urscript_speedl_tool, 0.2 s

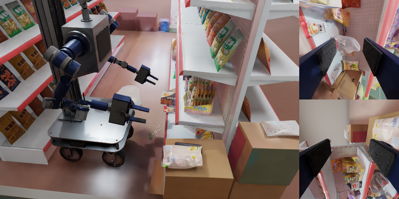R -23 695 872, 97 23 -6, -23 97 1, 64. L 51 973 1703, 89 42 -18, 42 -91 -7, 45. Head 0 63. Camera 1288, 0 56 83, 100 0 0

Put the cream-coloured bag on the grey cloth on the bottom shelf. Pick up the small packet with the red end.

speedl(in_tool([0.000, 0.069, 0.013, 0.00, 0.00, 0.00]), a=5) # right
rq_move(69) # right
speedl(in_tool([0.002, -0.064, 0.031, 0.00, 0.00, 0.00]), a=5) # left
rq_move(125) # left
set_head([0.00, 0.00])
